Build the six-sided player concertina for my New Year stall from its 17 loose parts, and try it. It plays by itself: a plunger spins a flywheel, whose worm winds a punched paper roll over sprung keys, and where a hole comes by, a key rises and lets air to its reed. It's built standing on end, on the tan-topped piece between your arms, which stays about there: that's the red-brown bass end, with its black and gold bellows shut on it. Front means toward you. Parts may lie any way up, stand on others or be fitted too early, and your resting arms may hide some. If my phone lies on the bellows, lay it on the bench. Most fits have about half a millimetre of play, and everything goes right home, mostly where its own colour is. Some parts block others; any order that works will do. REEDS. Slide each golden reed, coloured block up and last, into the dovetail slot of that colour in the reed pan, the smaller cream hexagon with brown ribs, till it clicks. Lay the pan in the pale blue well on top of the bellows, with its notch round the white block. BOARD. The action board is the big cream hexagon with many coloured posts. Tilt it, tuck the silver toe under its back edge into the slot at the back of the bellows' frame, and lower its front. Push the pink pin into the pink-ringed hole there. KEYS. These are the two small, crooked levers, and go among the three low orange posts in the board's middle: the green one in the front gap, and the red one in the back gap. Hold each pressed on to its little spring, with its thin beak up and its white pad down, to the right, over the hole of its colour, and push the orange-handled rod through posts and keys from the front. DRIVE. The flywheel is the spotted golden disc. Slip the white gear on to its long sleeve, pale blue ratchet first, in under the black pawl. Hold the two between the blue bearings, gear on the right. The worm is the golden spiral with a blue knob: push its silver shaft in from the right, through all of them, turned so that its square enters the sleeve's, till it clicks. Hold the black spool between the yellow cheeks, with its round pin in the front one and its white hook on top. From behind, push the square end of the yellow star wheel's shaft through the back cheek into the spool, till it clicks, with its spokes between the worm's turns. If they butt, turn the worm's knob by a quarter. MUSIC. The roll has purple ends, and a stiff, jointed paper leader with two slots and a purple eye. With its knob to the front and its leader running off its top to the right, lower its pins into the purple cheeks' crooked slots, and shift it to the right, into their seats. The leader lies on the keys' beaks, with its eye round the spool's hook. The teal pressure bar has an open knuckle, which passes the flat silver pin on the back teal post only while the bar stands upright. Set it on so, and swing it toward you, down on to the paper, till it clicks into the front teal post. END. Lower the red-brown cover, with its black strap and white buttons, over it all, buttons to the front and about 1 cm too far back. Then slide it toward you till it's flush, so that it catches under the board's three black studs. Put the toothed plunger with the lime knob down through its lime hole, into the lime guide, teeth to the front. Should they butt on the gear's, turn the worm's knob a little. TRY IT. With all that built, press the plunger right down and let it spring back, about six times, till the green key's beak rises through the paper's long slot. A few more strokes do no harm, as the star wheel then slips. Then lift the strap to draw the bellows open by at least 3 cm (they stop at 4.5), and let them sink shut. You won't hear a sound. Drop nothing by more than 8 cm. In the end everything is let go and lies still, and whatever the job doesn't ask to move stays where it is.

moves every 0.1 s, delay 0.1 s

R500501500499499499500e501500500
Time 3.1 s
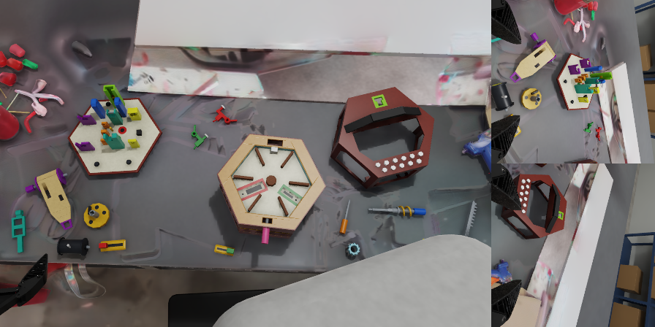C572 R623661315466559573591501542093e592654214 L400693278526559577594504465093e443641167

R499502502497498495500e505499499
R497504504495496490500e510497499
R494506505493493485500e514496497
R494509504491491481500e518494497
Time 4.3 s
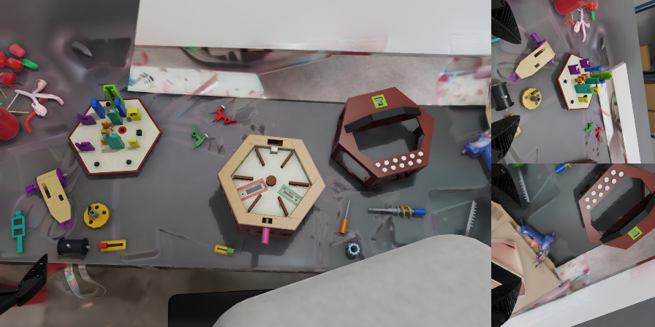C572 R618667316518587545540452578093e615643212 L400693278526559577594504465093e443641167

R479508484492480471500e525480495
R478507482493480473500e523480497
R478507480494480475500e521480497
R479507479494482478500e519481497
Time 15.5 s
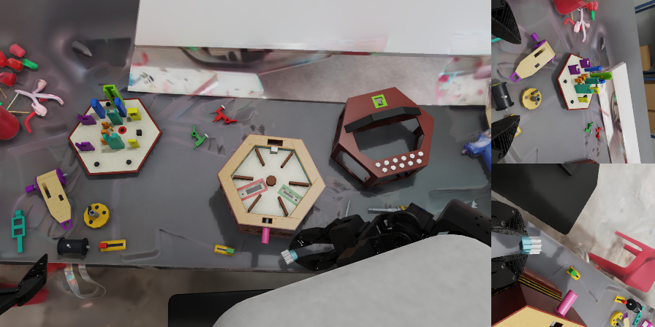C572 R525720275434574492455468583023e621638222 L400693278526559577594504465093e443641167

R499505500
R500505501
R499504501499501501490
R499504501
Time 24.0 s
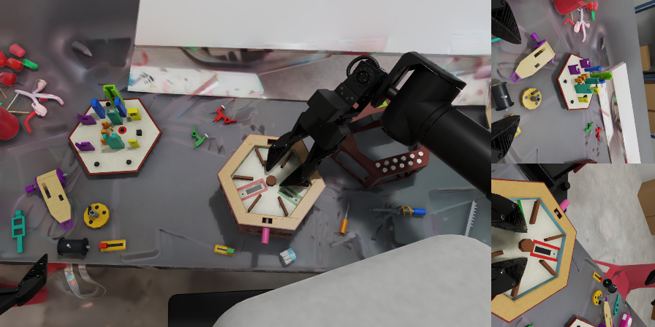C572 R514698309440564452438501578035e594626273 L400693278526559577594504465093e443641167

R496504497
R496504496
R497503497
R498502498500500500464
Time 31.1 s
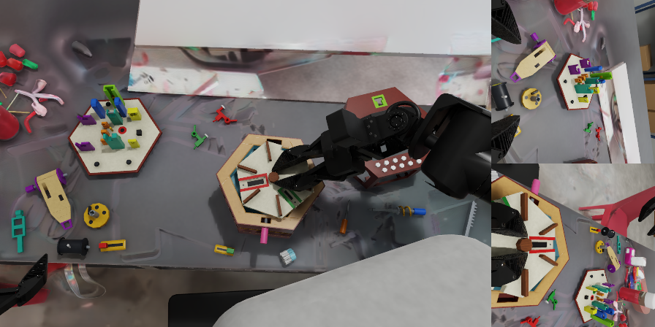C572 R514692308424564489486500599021e621624256 L400693278526559577594504465093e443641167

R499489501501500510490
R502493502500500509490
R504494502499501509490
R503496504500501505490
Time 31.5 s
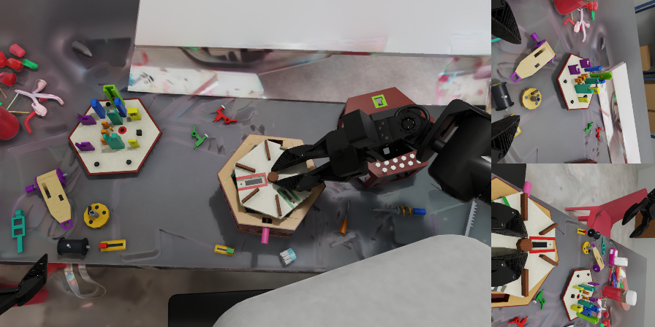C572 R513689308416554488485498599021e622625254 L400693278526559577594504465093e443641167

R502498502
R501497502
R501497503
R501497503
R501497503
R501498502
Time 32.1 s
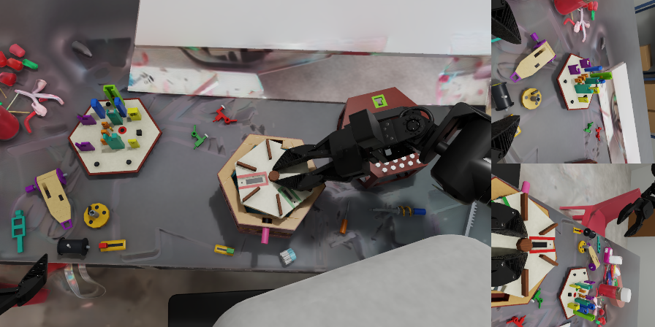C572 R514688308415551489486498599021e622626253 L400693278526559577594504465093e443641167

R501498502
hold
hold
hold
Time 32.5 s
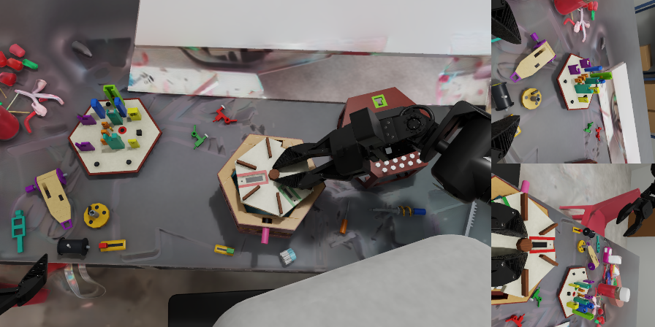C572 R514688308415551489486498599021e622626253 L400693278526559577594504465093e443641167

hold
R499502500500505500490
R498503500500511500490
R498504496499512500490
R497503495499512500490
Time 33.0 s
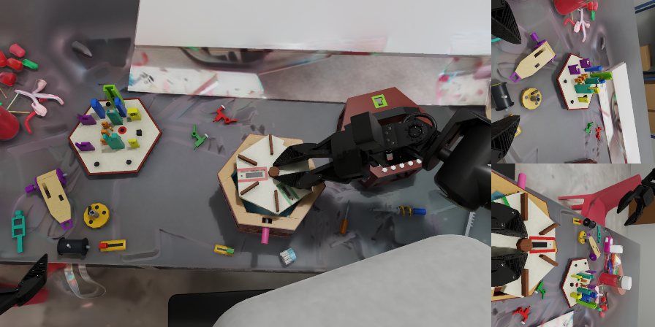C572 R514689310414552498496497600021e624625251 L400693278526559577594504465093e443641167

R497503496499512500490
R497503495499512501490
R498504496499507501490
R498505496
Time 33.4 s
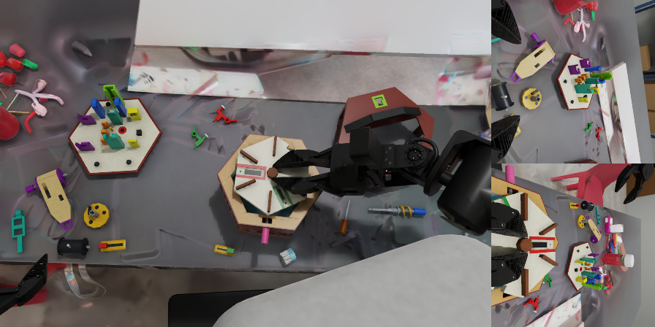C572 R513690309415551512513498599021e627625246 L400693278526559577594504465093e443641167

R499505498
R499504498
R499505498
R498505498
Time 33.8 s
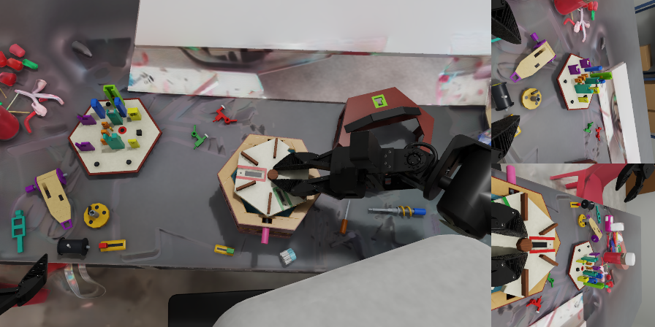C572 R513691309415551513514498599021e627626245 L400693278526559577594504465093e443641167

R498506497
R498504497
R498503497
R498502497
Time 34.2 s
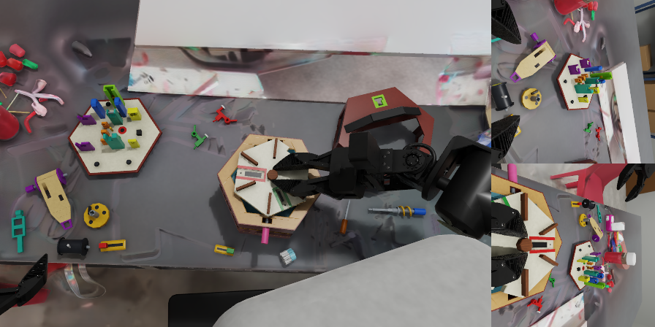C572 R513692309415551513514498599021e626626245 L400693278526559577594504465093e443641167

R499502497
R499501498
hold
hold
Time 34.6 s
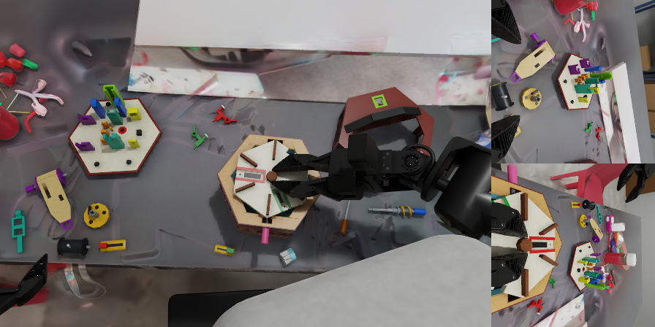C572 R513692309415551512514499599021e626626245 L400693278526559577594504465093e443641167

hold
hold
R500500500500500500514
R500500500500500500511
R500500500500500500509
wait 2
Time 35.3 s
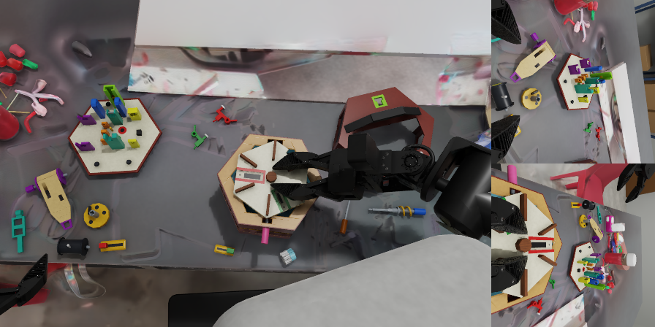C572 R513692309415551512514499599030e626627245 L400693278526559577594504465093e443641167

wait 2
R499500500500495497500
R498500500499489494500
R497497505500488493500
R497497506501488493500
